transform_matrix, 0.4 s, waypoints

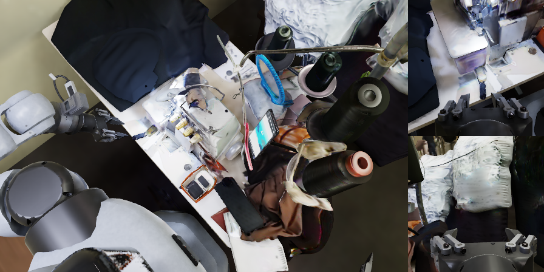R 413 -319 241, 91 29 -29, 30 -96 -3, 90. L 176 396 84, 48 -19 -86, -36 -93 0, 41. Camera 138 -16 973, 22 25 -94, 75 -67 0
right matrix: 0.287 0.295 0.911 0.413 0.061 -0.955 0.290 -0.319 0.956 -0.028 -0.292 0.241; gripper: 0.090
left matrix: 0.798 -0.359 0.484 0.176 -0.307 -0.933 -0.186 0.396 0.518 0.000 -0.855 0.084; gripper: 0.041

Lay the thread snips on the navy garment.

left matrix: 0.808 -0.357 0.470 0.172 -0.312 -0.934 -0.173 0.389 0.501 -0.006 -0.866 0.076
